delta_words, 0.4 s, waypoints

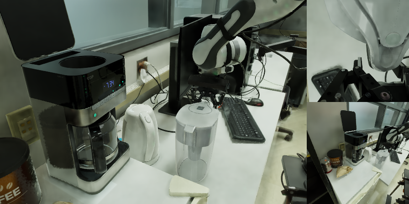R 219 454 853, 1 100 -1, -91 1 42, 58. Camera 654, 0 44 90, 100 0 0

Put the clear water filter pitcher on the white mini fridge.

R down 3 tipaway 1 close 53
